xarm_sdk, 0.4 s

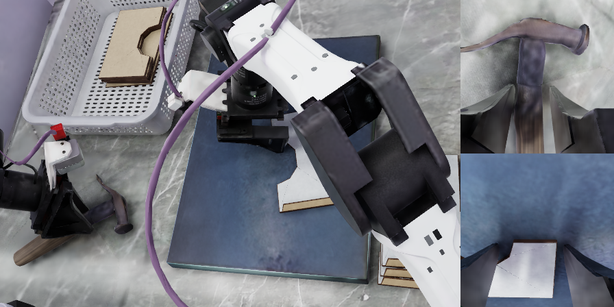R 372 9 40, -7 29 -96, 99 17 -2, 70. L 220 319 25, 19 -57 -80, -79 -57 22, 37. Camera -19 -189 717, 43 33 -84, 13 -95 -30
right.set_servo_cartesian([371.7, 8.9, 40.2, -179.0, -17.0, 99.5])
right.set_gripper_position(692)
left.set_servo_cartesian([220.3, 319.1, 24.8, 164.3, -33.9, -45.2])
left.set_gripper_position(370)

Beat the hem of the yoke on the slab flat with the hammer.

right.set_servo_cartesian([373.0, 8.5, 42.4, -179.1, -17.0, 99.6])
right.set_gripper_position(717)
left.set_servo_cartesian([220.1, 319.3, 19.7, 166.0, -33.8, -45.9])
left.set_gripper_position(0)
